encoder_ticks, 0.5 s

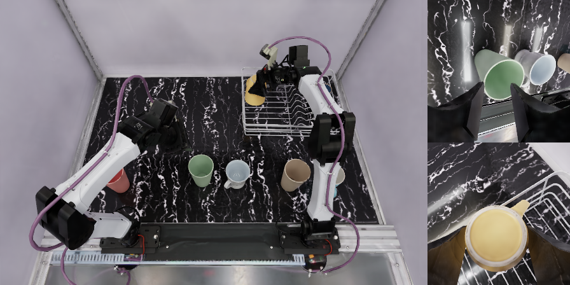R joints 5 126 113 -32 -48 -28, 538 -143 180, 42 79 -46, 84 -52 -12, 75. L joints -33 75 70 -53 2 -45, 245 114 198, 44 -32 -84, 11 -91 40, 37. Camera -174 12 952, 50 1 -86, 0 -100 -1
2102,3485,3339,1689,1499,1733,75,1675,2902,2846,1447,2072,1540,37

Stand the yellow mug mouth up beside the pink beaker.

2133,3339,3237,1770,1557,2016,34,1782,2881,2782,1578,2262,1568,38
